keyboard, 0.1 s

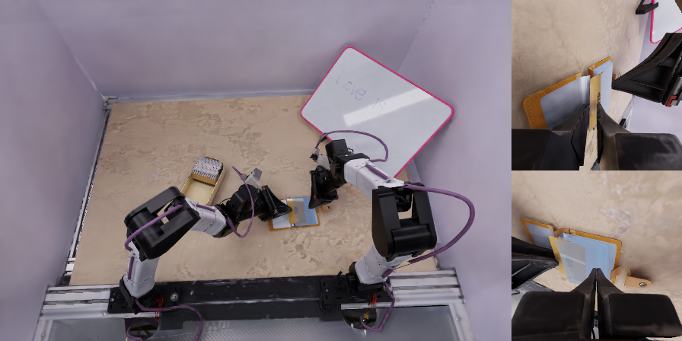R 167 909 357, -39 92 7, 92 38 9, 0. L 84 914 342, 77 46 43, 49 -87 5, 12. Camera 938, -1 88 47, 100 2 0

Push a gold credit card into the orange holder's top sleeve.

L> a3 s1
